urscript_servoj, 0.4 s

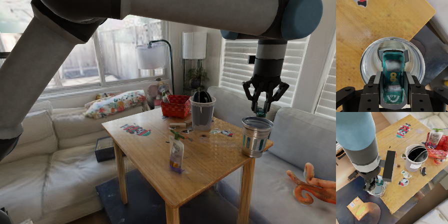R joints -210 -48 56 -99 -90 -63, 739 -269 178, 0 0 -100, 55 -83 0, 24. Camera 138 -461 398, 64 67 -38, 72 -70 -2
servoj([-3.6629, -0.8295, 0.9782, -1.7237, -1.5677, -1.1073])
rq_move(182)

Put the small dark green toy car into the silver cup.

servoj([-3.6635, -0.8237, 0.9780, -1.7244, -1.5666, -1.1081])
rq_move(255)
